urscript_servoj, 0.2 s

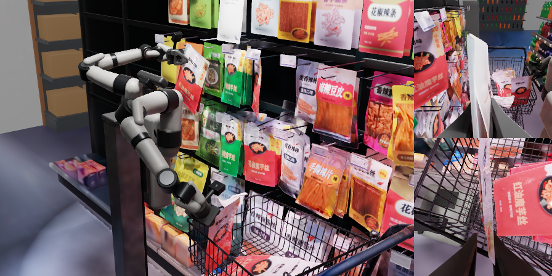R joints -85 151 -112 -84 48 -22 -74, -49 -500 975, 58 27 -77, 25 -96 -14, 15. L joints -95 107 -62 -126 102 10 -77, 302 120 1375, 3 -100 -6, -100 -3 0, 14. Torso joints 599. Base. Camera -883 -1586 1768, 57 75 -34, 80 -60 0
servoj([-1.4796, 2.6331, -1.9628, -1.4600, 0.8321, -0.3908, -1.2868]) # right
rq_move(212) # right
servoj([-1.6612, 1.8589, -1.0874, -2.1939, 1.7864, 0.1807, -1.3369]) # left
rq_move(216) # left
set_torso([0.599])
set_base([0.000, 0.000, 0.0000])

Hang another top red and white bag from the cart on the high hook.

servoj([-1.5765, 2.6400, -2.0018, -1.4005, 0.8810, -0.4303, -1.3613]) # right
rq_move(214) # right
rq_move(255) # left
set_base([0.000, 0.000, -0.0005])
